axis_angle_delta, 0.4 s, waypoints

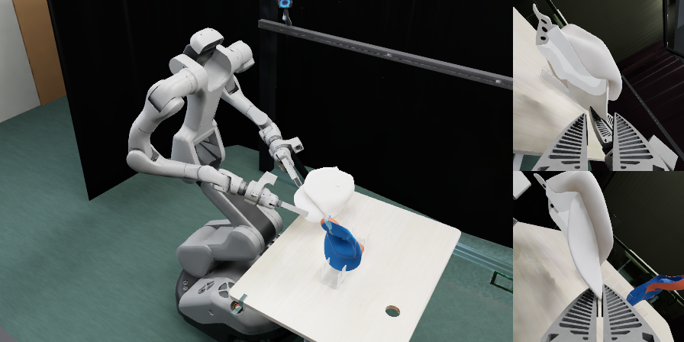R 334 -51 127, 91 31 -28, 42 -66 62, 7. L 231 56 178, 78 -62 -11, -25 -46 85, 45. Base. Camera 1011 -1356 1321, -47 68 -56, 82 57 0

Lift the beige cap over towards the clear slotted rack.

right position: 0.8 0.2 -0.2; rotation: -0.91 -0.39 0.15 3.1; gripper: 0.0
left position: 0.0 0.0 0.0; rotation: 0.93 0.28 0.23 0.1; gripper: 4.5
base: 0.0 0.0 0.0
